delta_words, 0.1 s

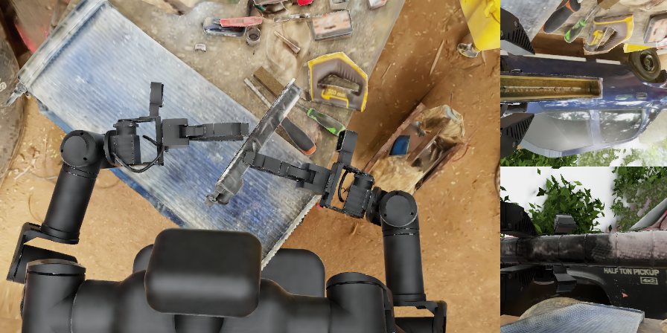R -8 1236 233, -94 -18 27, -16 98 12, 38. L -14 1232 290, 98 16 6, 17 -98 -11, 77. Camera 1429, 0 98 17, 100 0 0

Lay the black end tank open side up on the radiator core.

R left 1 away 1 tipaway 0 close 38 L right 26 away 3 tipaway 0 close 6
